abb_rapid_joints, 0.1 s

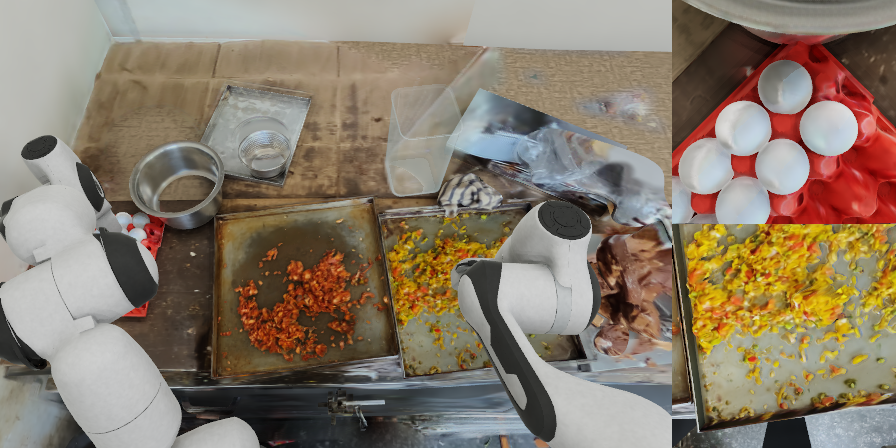R joints 0 -40 0 -158 1 119 45, 330 -267 319, 1 1 -100, 0 -100 -1, 78. L joints 26 32 7 -103 -5 135 124, 553 627 150, 1 1 -100, -68 -73 -2, 53. Camera 2 20 1164, 48 3 -88, 4 -100 -1
T_ROB_R: MoveAbsJ [-0.1,-39.6,0.0,-157.9,0.9,119.0,44.7], vmax, fine, tool0;
T_ROB_R: g_MoveTo 77.9;
T_ROB_L: MoveAbsJ [26.2,32.0,7.0,-102.7,-4.8,135.0,123.8], vmax, fine, tool0;
T_ROB_L: g_MoveTo 53.5;

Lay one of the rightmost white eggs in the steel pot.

T_ROB_R: g_MoveTo 78.0;
T_ROB_L: MoveAbsJ [26.2,34.0,6.8,-99.9,-5.7,133.4,124.3], vmax, fine, tool0;
T_ROB_L: g_MoveTo 53.2;
